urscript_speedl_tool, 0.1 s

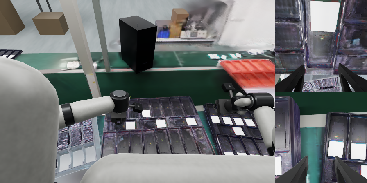R 433 566 425, -1 85 52, 100 1 0, 41. L -85 587 366, -9 100 -1, 12 0 -99, 51. Base. Camera 656, 1 73 69, 100 -2 0

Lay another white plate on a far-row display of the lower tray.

speedl(in_tool([0.000, 0.000, 0.000, 0.00, 0.00, 0.00]), a=5) # right
rq_move(136) # right
speedl(in_tool([-0.151, 0.039, 0.043, -0.07, -0.15, -0.13]), a=5) # left
rq_move(106) # left
set_base([0.000, 0.000, 0.00])
